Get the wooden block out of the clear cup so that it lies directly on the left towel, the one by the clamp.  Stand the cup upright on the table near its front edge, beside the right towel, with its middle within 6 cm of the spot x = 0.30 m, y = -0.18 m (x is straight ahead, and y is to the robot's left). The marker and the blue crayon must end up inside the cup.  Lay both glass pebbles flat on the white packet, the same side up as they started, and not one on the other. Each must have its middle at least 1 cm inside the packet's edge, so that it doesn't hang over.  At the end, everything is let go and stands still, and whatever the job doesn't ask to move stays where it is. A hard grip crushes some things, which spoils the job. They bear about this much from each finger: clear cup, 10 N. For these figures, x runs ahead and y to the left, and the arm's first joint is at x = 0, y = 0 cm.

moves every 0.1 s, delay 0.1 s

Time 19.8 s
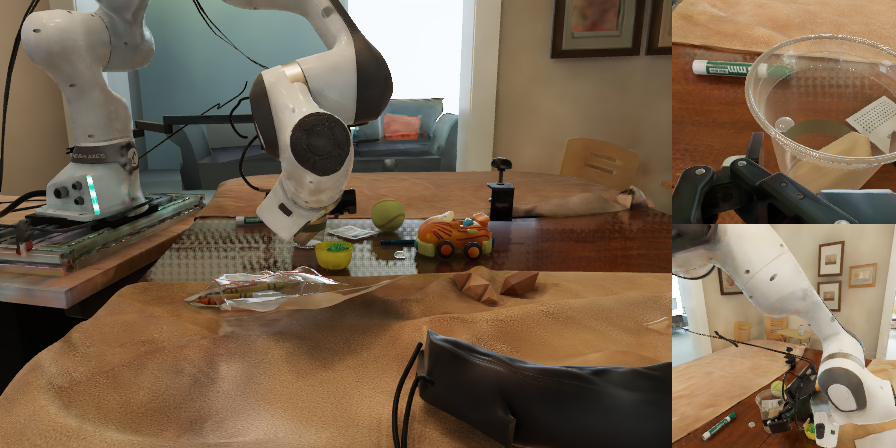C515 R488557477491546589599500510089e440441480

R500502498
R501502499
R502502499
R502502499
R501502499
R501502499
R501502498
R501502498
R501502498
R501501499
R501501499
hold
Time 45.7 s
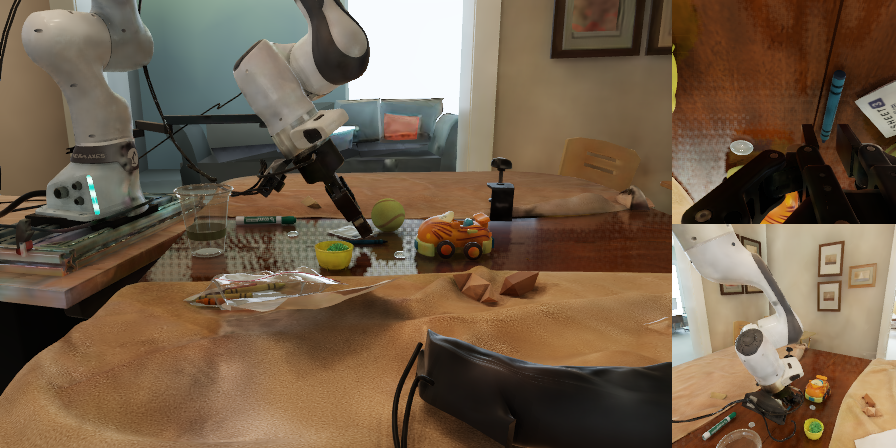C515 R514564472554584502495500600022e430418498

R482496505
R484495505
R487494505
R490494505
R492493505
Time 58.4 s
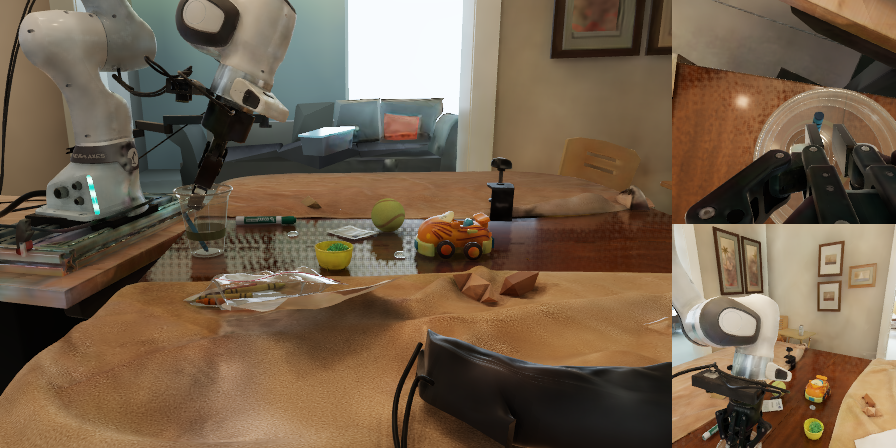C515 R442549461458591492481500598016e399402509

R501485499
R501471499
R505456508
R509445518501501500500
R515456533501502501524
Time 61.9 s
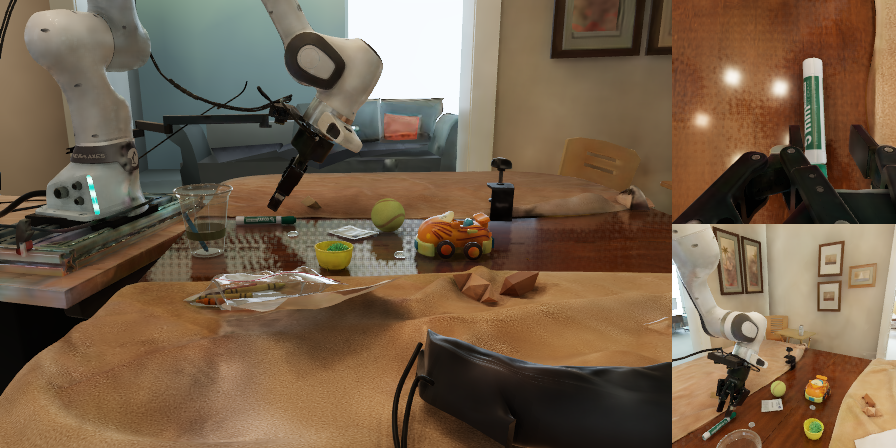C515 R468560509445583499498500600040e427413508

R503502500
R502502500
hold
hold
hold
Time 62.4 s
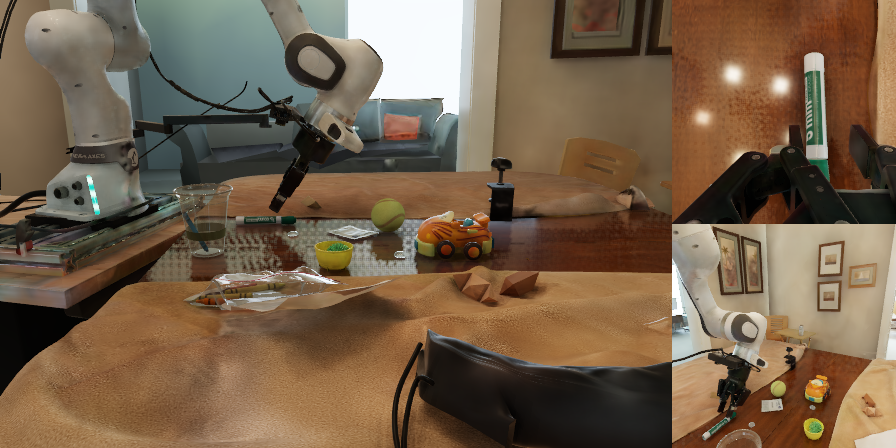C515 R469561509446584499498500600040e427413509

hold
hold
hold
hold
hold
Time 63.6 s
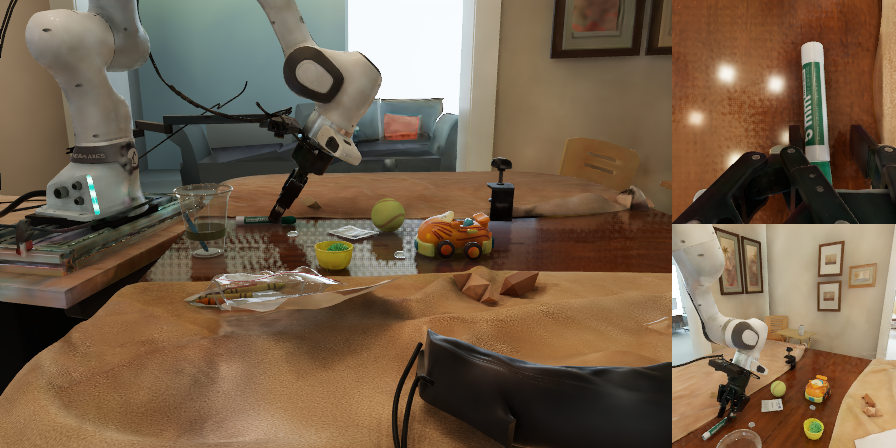C515 R468567510446584501500498600040e430416507

R501502496
R501500496498499500460
R501500496498499500460
R501500496498499500463
R500500496498499500472
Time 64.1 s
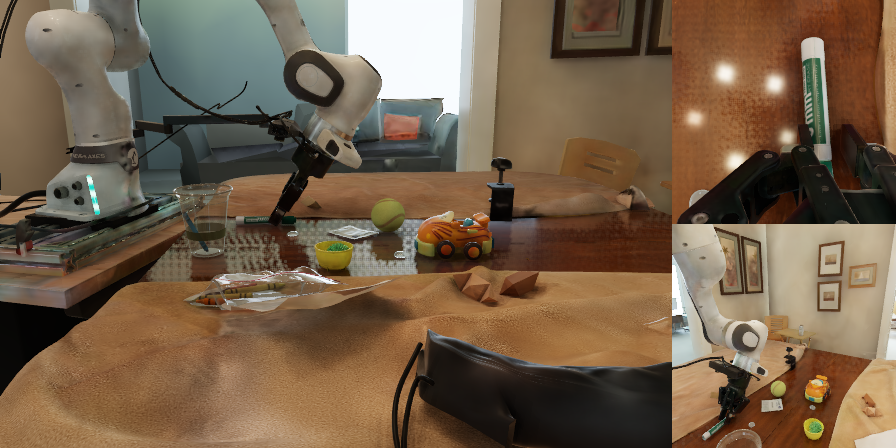C515 R469568509446584501500498600023e431417507

R500500497499500500482
R499500498499500501483
R499500499499500501483
R499500499500500501483
hold
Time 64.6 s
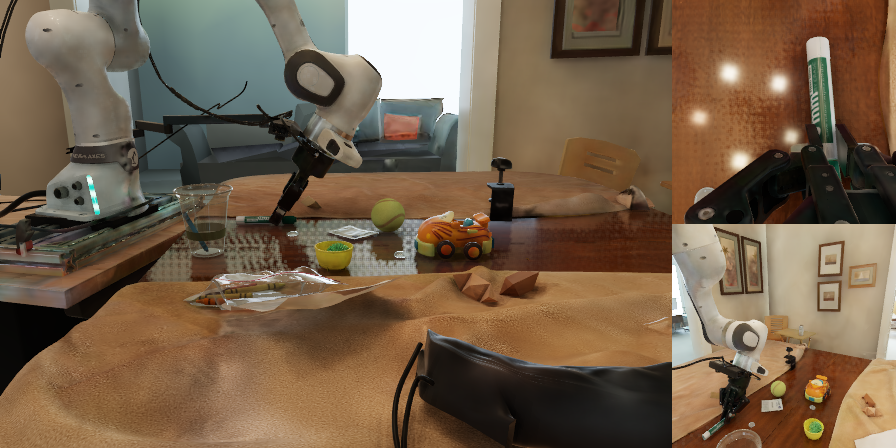C515 R469568509446584500500500600017e431416507

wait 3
R498485497500498497490
R497470493500496493490
R495449487501493487490
R490431482501490481490
R485425477502489476490
R479426475503489474490
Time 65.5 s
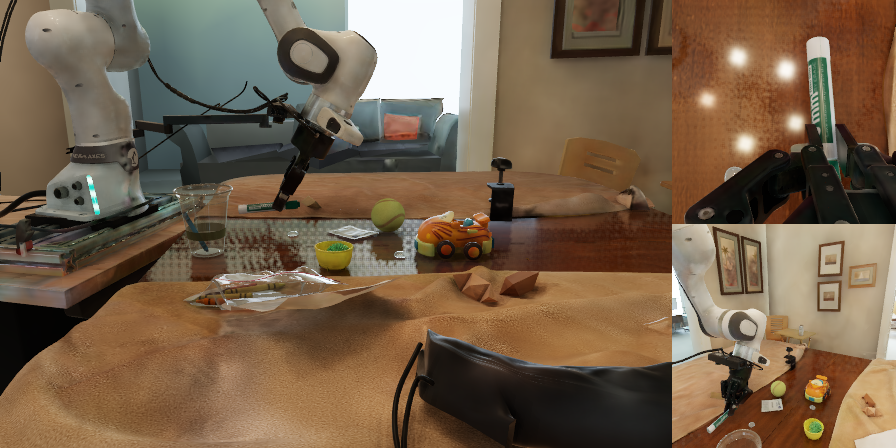C515 R471557504454589497493500600017e421410511

R474434473504488473490
R473443472504488472490
R473450472505488472490
R475453473505488472490
R477458473505488472490
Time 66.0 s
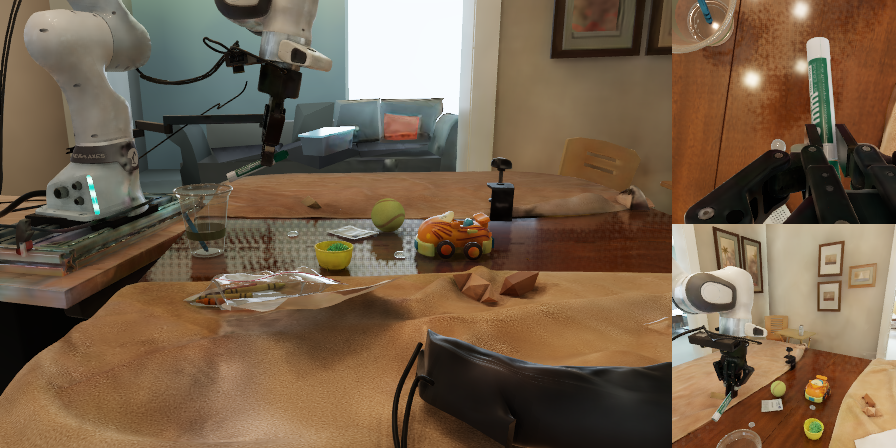C515 R467535493482598498480498598017e387400523

R479461473505488472490
R480467474506487472490
R481471475507487473490
R483476476507487473490
R486480477508488473490
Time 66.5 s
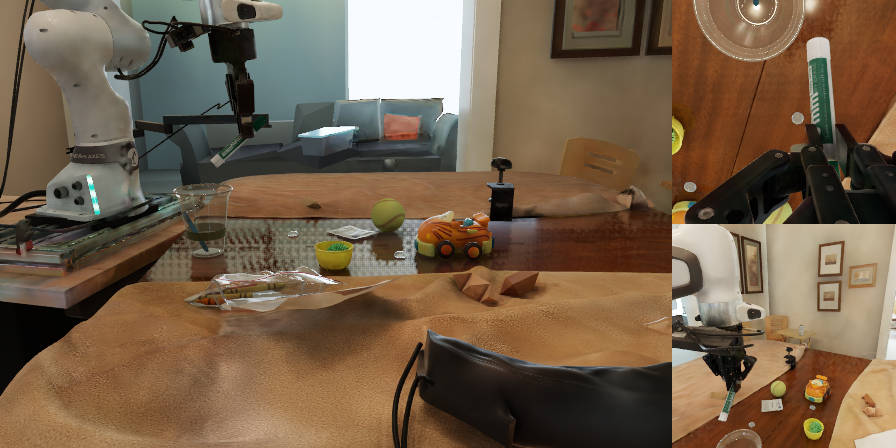C515 R461522481512599507466497594017e362402528

R488485478508488473490
R490489478509488473490
R493492478510487473490
R494494478510487474490e476510470
R495498478511488475490e486507463
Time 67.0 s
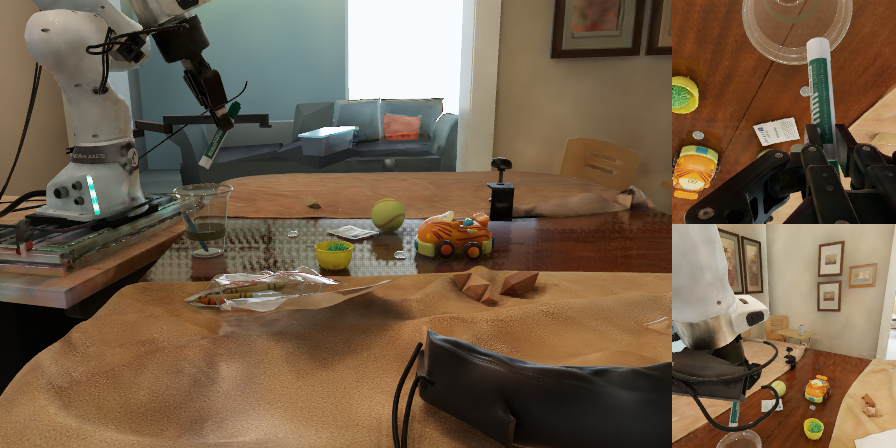C515 R455518470538590523452497588017e350406524

R496502477511488477490
R499516482508491483490
R502527487504493489490
R505528494502495494490
R506529497500497497490
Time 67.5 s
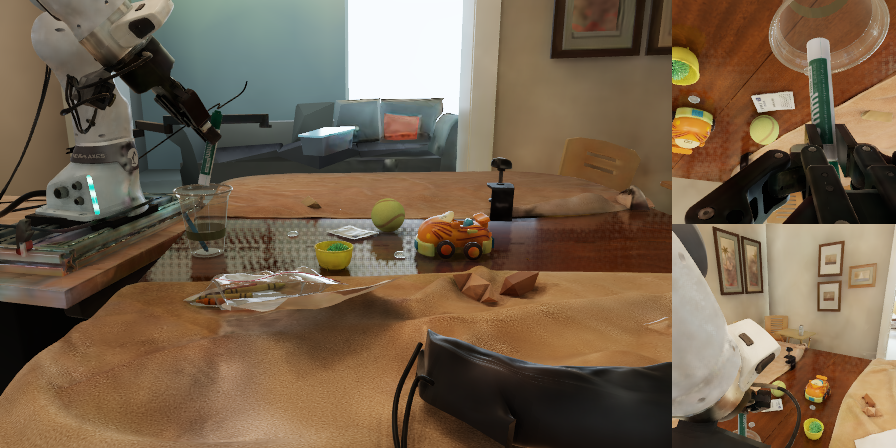C515 R452523463553575539443498582017e349407510

R506526495498498498490
R505524494497499498490
R504520494497500498490
R504515494497500498490
R504512495498501497490
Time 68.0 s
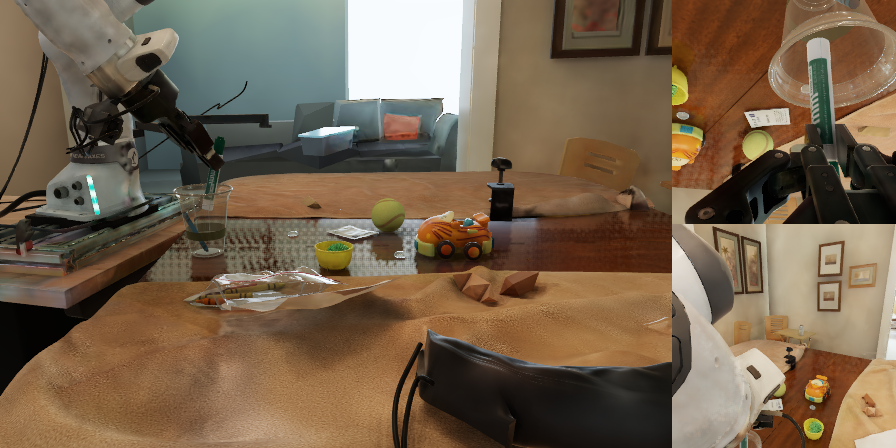C515 R452533464552575541441497580017e358405503

R504509495498501497490
R504509495498501497490
R504509496497501497490
R504509496497500497490
R504507497497500497490
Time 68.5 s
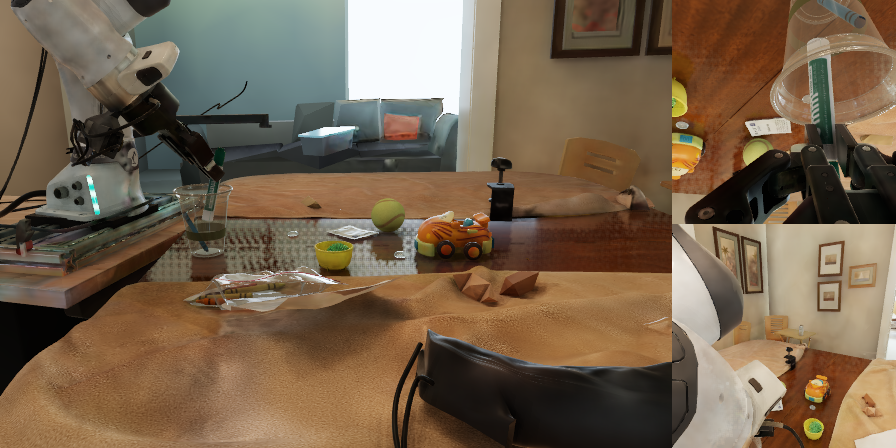C515 R452537463552575541441497581017e362405500

R504504497498501497490
R504502496498501497490
R505500496498501497490
R505499496498501497490
R505499497498501497490
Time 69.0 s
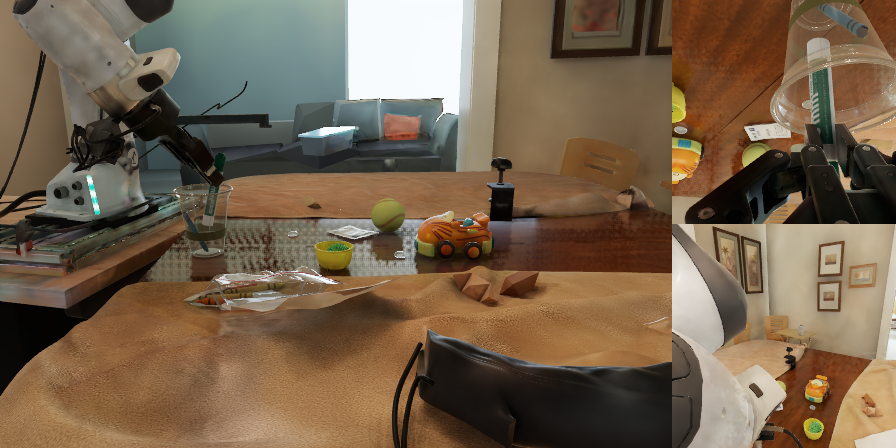C515 R452539463552575541441497580017e364405499

R503499498498501497490
R502499499
hold
hold
R500500502
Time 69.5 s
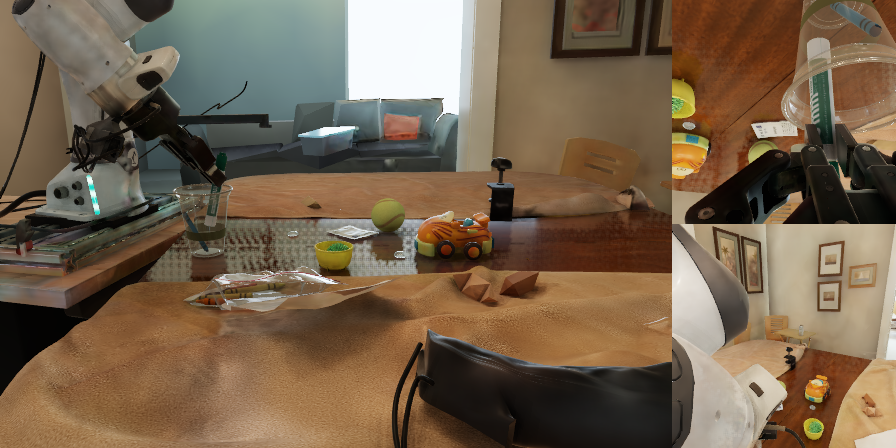C515 R453539462554575539441500581017e364405499

R500500503
R500500503
R500499502
hold
hold
hold
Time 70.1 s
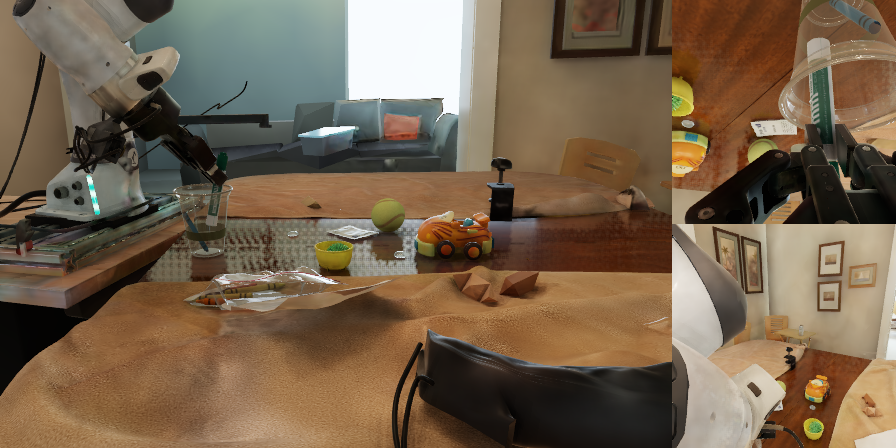C515 R454538463554574539441500581017e364405499

hold
hold
hold
hold
hold
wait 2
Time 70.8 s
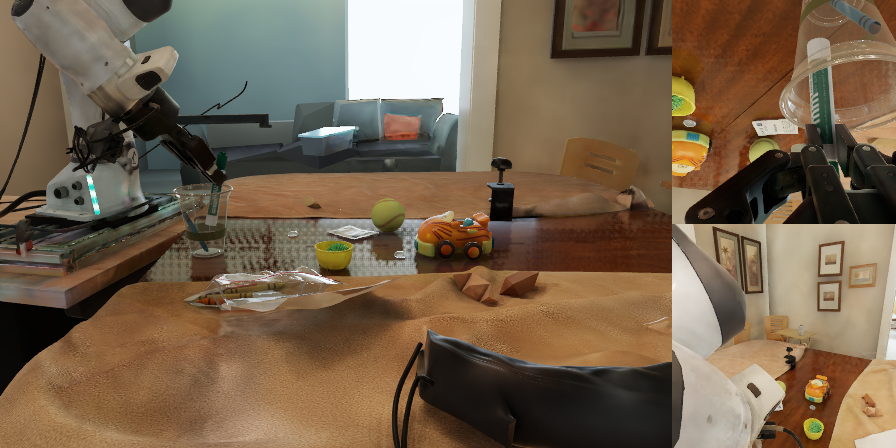C515 R453538462555574539442500581017e363405499

hold
R500500501500499500514
R500500501500499500514
R500500501500499500514
R500500501500499500507
hold
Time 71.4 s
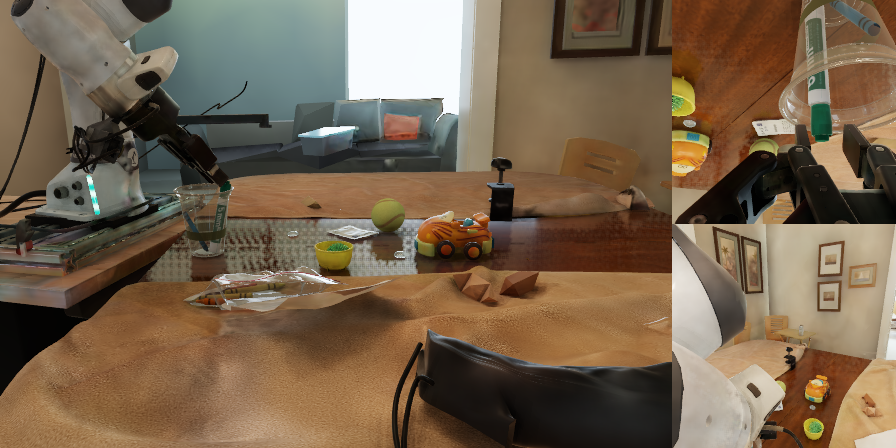C515 R453538462555574539442500581031e363405499

hold
hold
hold
hold
hold
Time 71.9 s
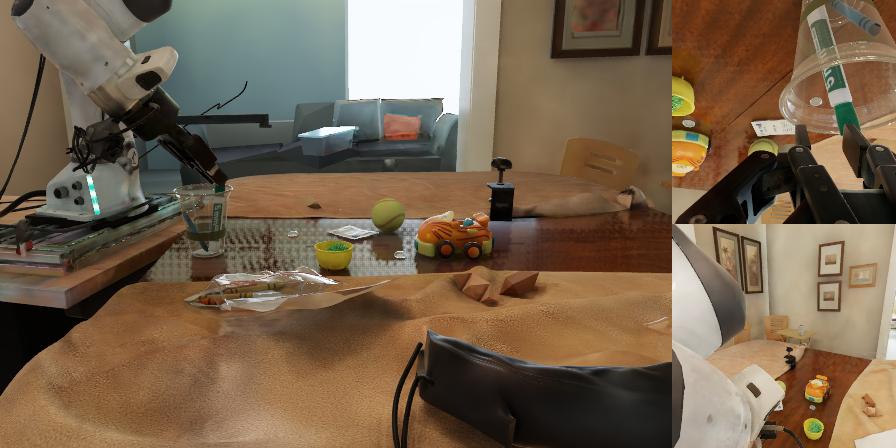C515 R453538462555574539441501581031e363405499

hold
R496487497
R491474493
R495466496498501504500
R501462500495503508500
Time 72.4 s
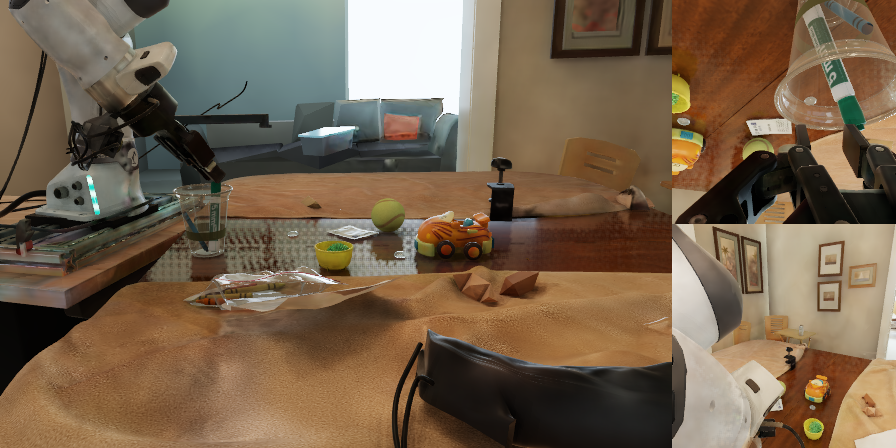C515 R452536462553575540439501579031e362405501

R515476512492504512500
R524493524490504515500
R524506525491504514500
R524518527490504516500
R523524525489505517500
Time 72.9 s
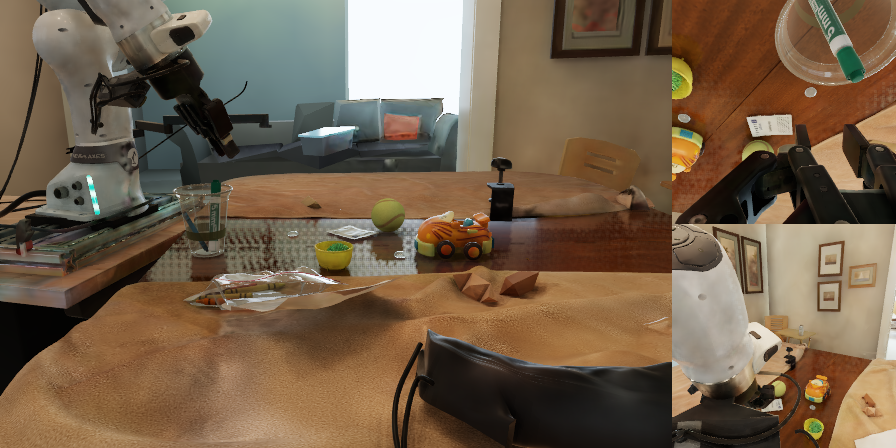C515 R458529468542585531439501580031e359404510

R521525521490505516500
R523530521489504516500
R524534521489504516500
R525536521489504517500
R526540521489504517500
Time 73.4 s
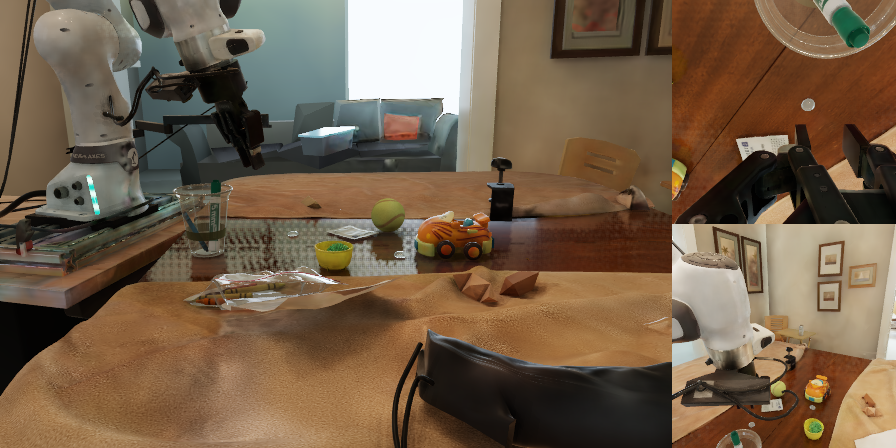C515 R466536477527595519441501581031e372401512

R528541519489504517500
R530542518489504516500
R525534512492504512500
R522535509493504510500
R519535507495504508500
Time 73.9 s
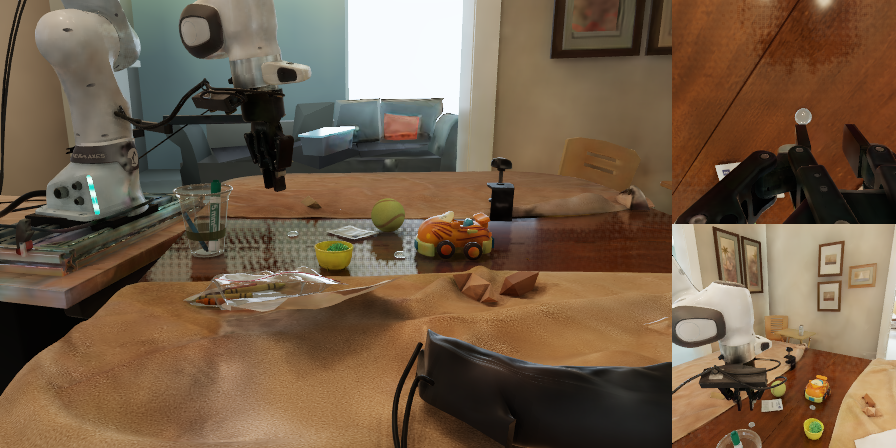C515 R474547486509599507442500581031e393400514

R518534506495503507500
R517531507496503506500
R515527507496503505500
R512524505497503503500
R509521503498503502500
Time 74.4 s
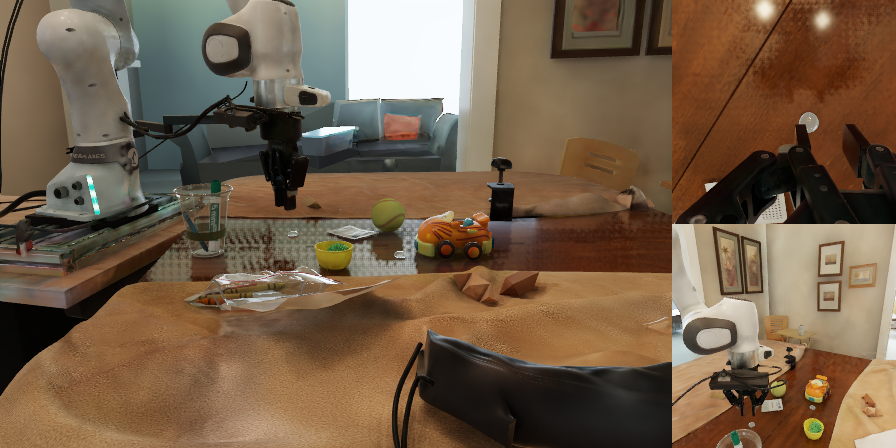C515 R478556488502600502443499582031e407403514

R507519502498503501500
R507518503499503501500
R507517504
R507517505
R507515504500503500500
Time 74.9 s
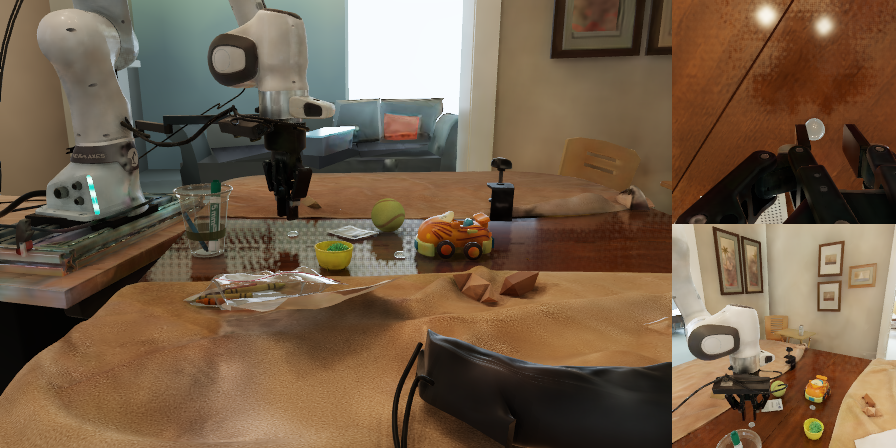C515 R478561488500600500442500582031e413405514

R506513504
R505510503
R505508503
R505507503
R505506503
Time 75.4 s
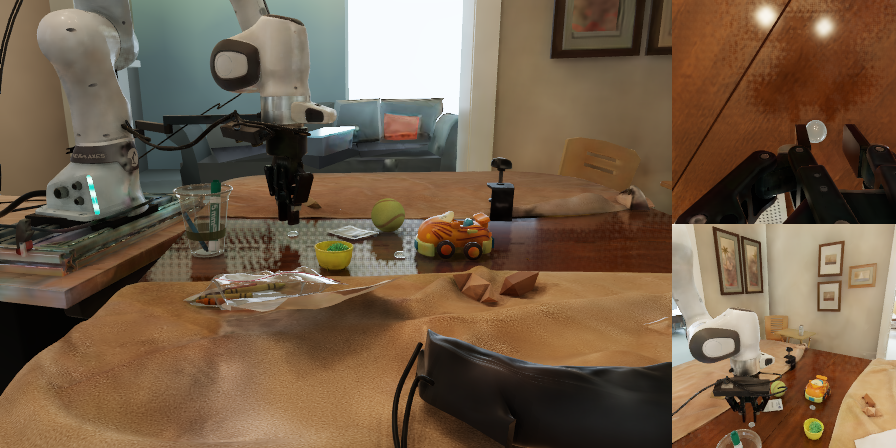C515 R479563488500600500443500582031e415406514

R504506502
R502505501
R501503500
hold
hold
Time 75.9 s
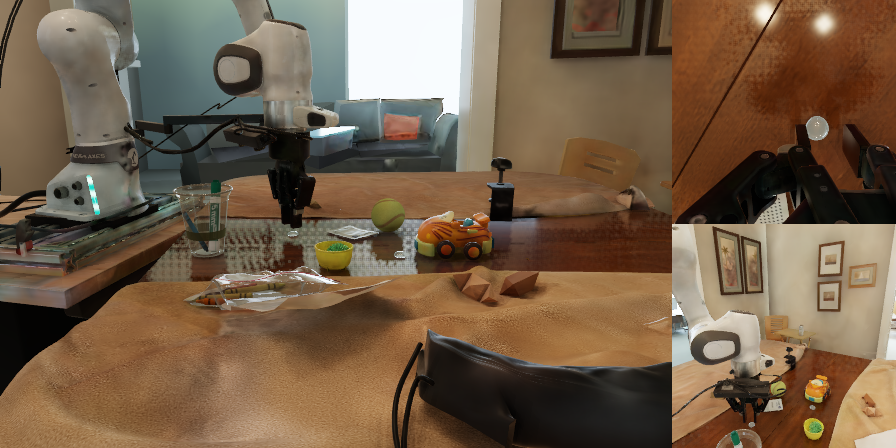C515 R480565489500600500444500583031e417407514

hold
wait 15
R498504501
R499507501
R499509500
R500509499
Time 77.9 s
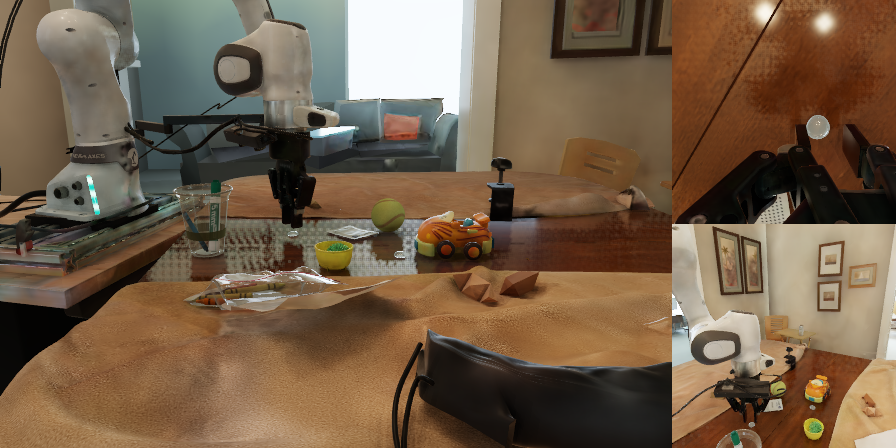C515 R480564489500600501445500583031e418407514

R500512498
R501514498
R502515497
R502513497
R502511497
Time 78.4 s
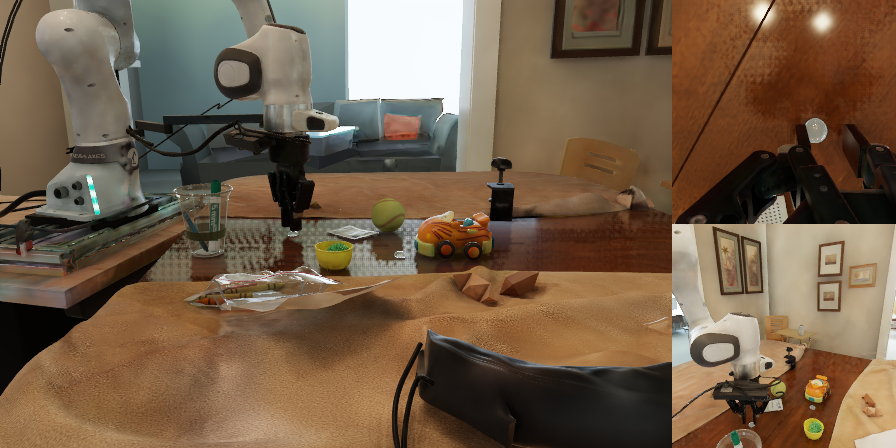C515 R479566490500600501446499584031e419408514

R503508496
R503507496
R503507496
R503507496
R503506496
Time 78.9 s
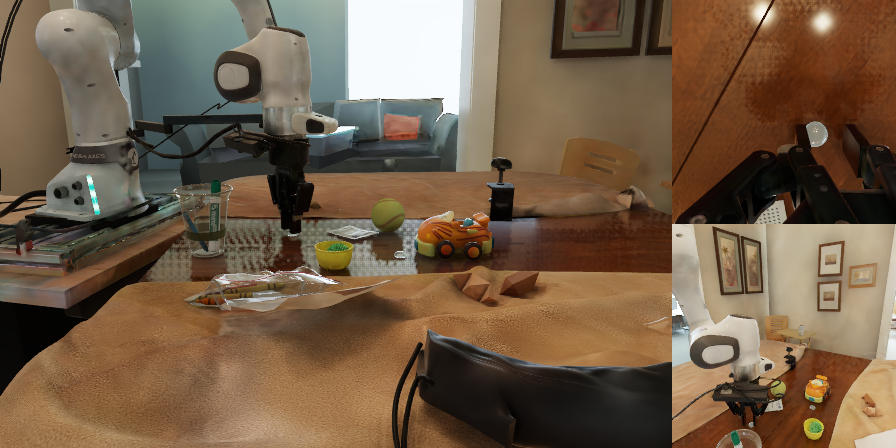C515 R479567489500600501446499584031e420409514

R503505497
R503503498
R503501499
hold
hold
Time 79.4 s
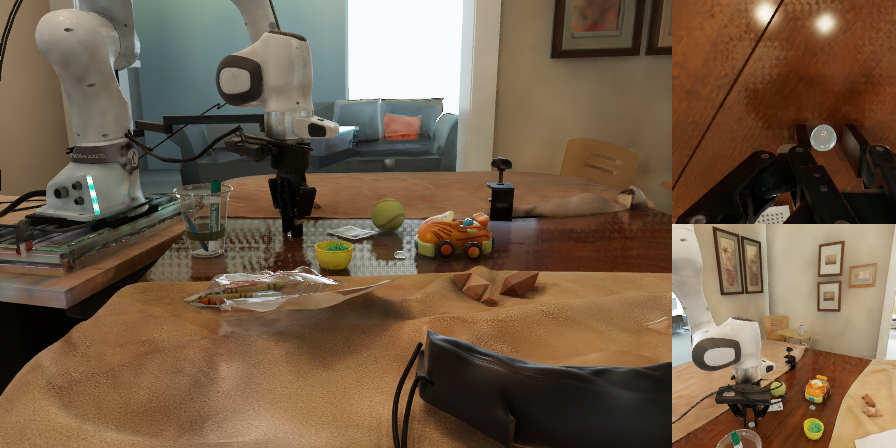C515 R480569489500600500444500583031e422410514

hold
hold
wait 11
R499499501500500500469
R499499501500500500469
R498499501500500500472
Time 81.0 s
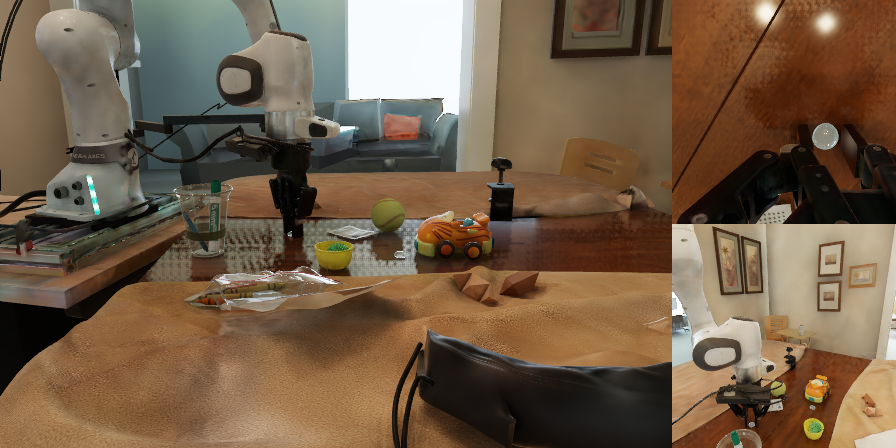C515 R481569488500600500444500583024e422410514

R498500501500500501481
R498500501500500501483
R498500501500500501483
R498500501500500500483
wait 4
R502488501
R507476500500501500490
R522470499499503500490
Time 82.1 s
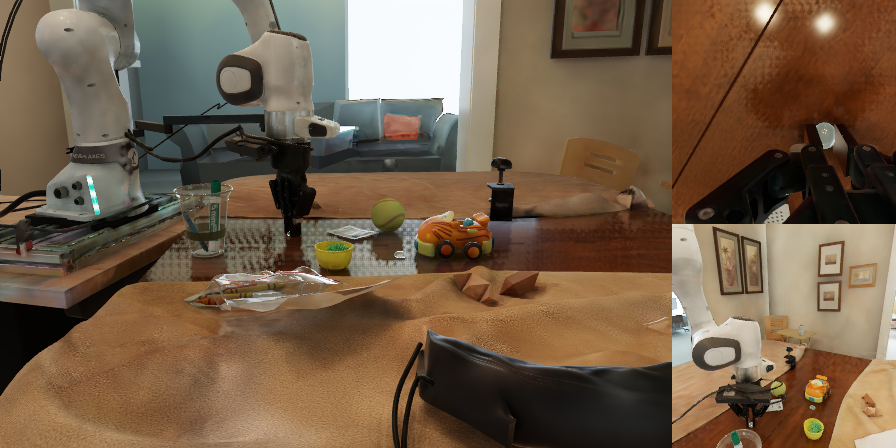C515 R480568489500600501444499583017e422409514

R536469497499505499490
R541474496499505499490
R547484493499505500490
R550493491499506501490
R550499490499506501490
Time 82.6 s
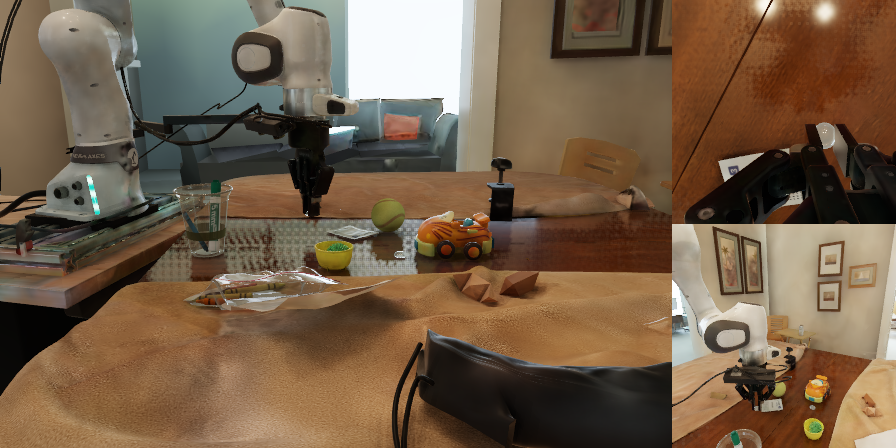C515 R490559490501600501448499586017e418407516

R551506490498506501490
R549511491498506501490
R546513493499506501490
R540513494499505501490
R530516495499504501490
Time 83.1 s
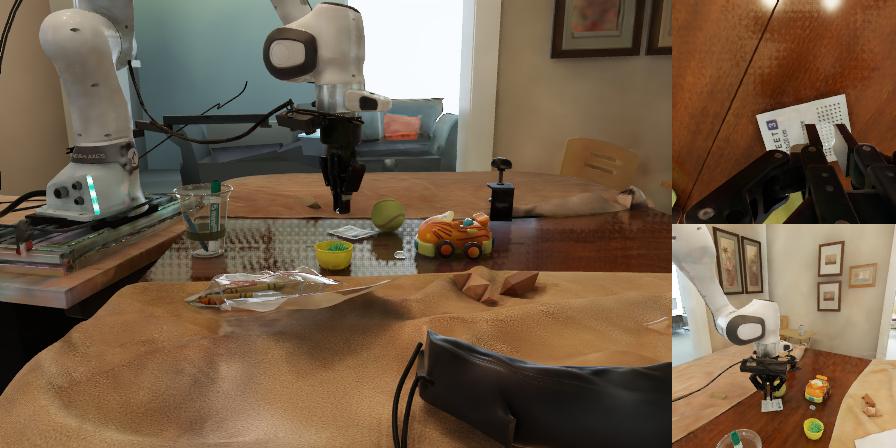C515 R504558488500600501453500589017e425411516

R521518496
R515519497
R513518498
R514516498
R514515498
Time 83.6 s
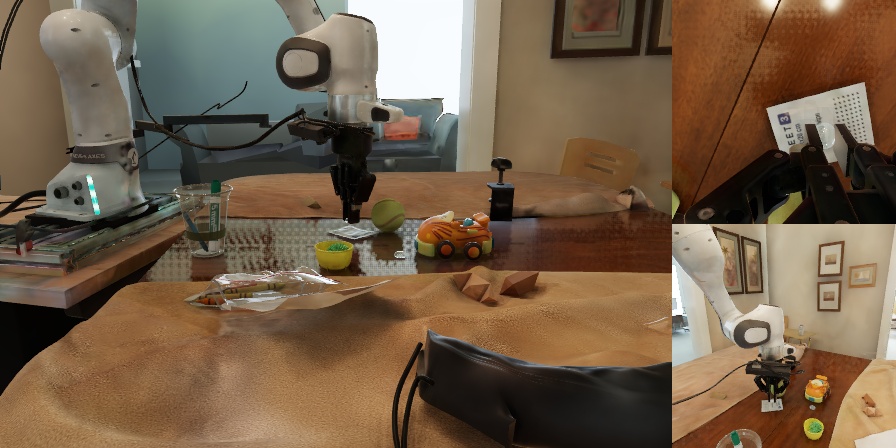C515 R507563488498600500455499589017e431415516

R514515497
R514515497
R514512496
R514510496
R514507496
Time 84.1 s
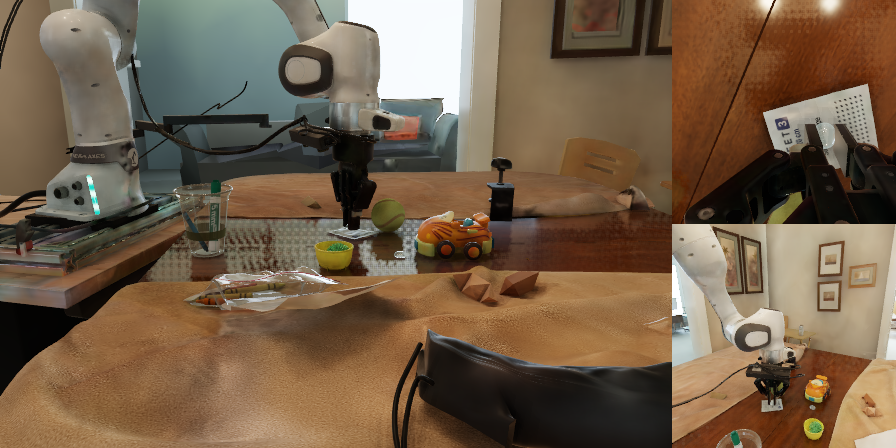C515 R507566488497600500456499590017e433417517

R514506496
R513506496
R513506496
R511506496
R507505497
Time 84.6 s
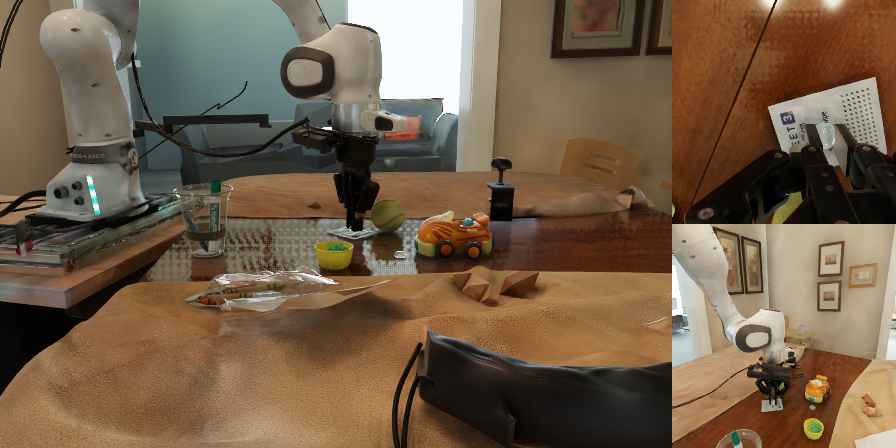C515 R509566488499600500456500590017e434418517

R504503498
R501501498
hold
hold
hold
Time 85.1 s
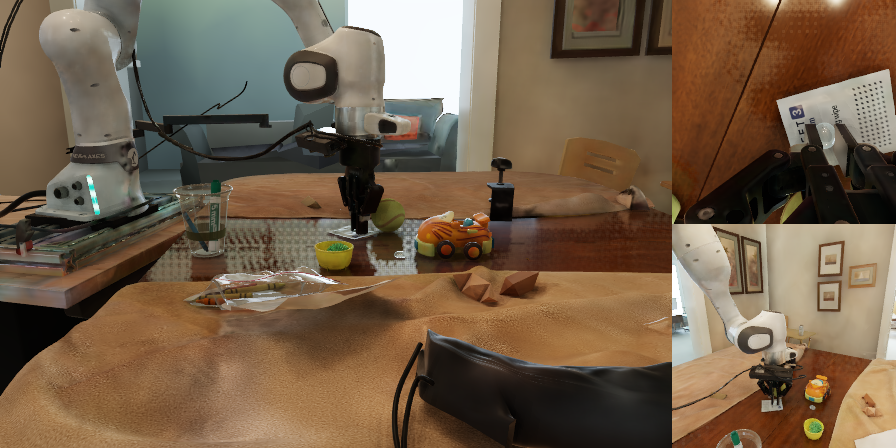C515 R511568487500600500457500590017e436419516

hold
R499500500500499500514
R499500500500499500514
R499500500500500500514
R499500501501500500506
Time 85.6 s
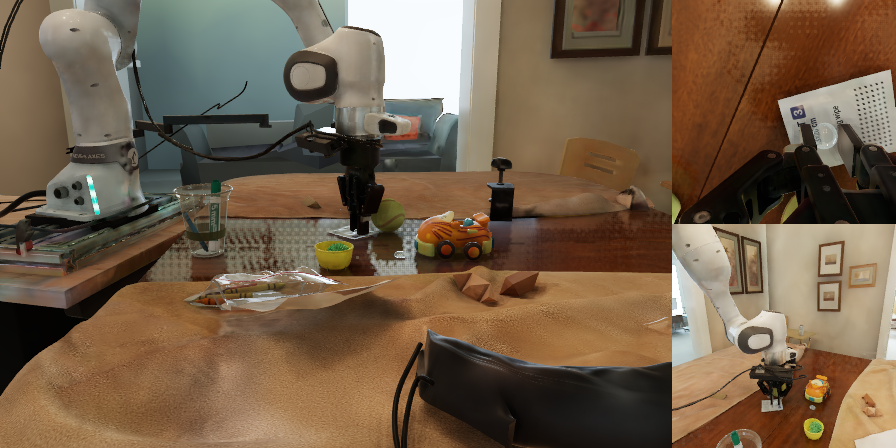C515 R511568487500600500456500590028e436419516

hold
hold
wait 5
R499486501
R499473500
R505464487500505500500
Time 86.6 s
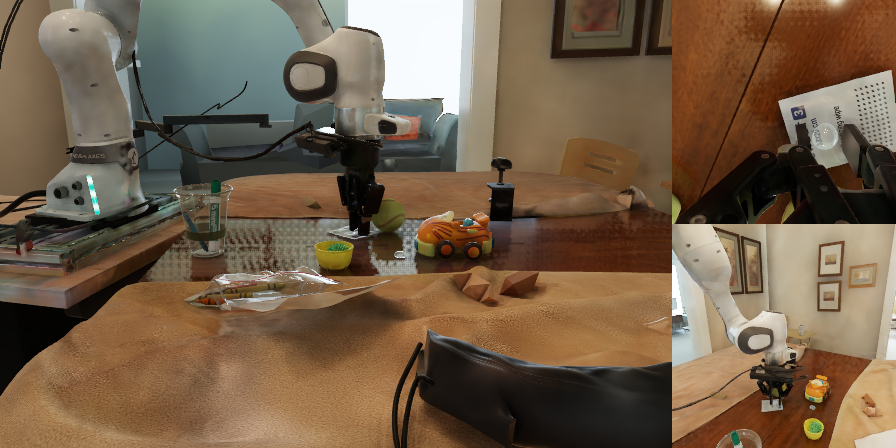C515 R511567487500600500456500590031e435419516

R510457473500509501500
R514465460499513501500
R517477454499515502500
R516489455499515502500
R518496456499516503500
